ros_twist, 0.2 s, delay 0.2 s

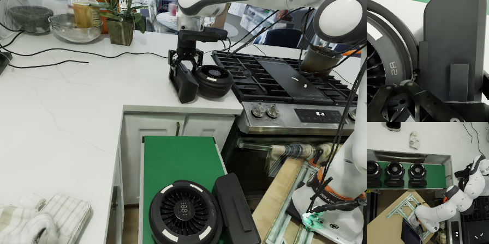R 646 17 103, -22 12 -97, 51 86 0, 77. Camera 180 637 486, 44 -64 -63, -74 -66 15

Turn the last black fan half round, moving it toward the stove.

twist: {linear: {x: -0.008, y: -0.004, z: 0.011}, angular: {x: 0.02, y: 0.02, z: 0.01}}
gripper: {position: 0.089}
